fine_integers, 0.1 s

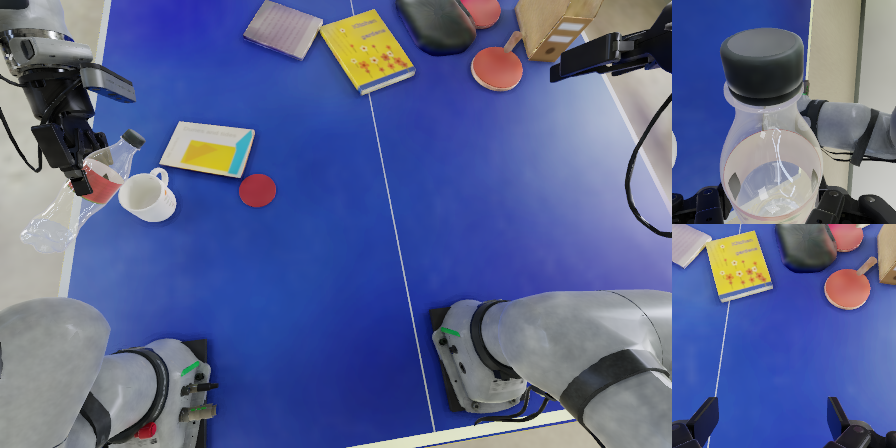R 344 -386 394, 47 -2 -88, 2 -100 3, 90. L 318 357 219, -85 -13 -51, -50 -7 86, 62. Camera 57 19 706, 31 -10 -95, -13 -99 7
34427,-38623,39417,30199,388,7621,8960,31815,35675,21882,16792,-14532,-8272,6224

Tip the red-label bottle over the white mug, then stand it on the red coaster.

34428,-38623,39422,30199,387,7622,8960,32692,31647,23643,15497,-16014,-6206,2201
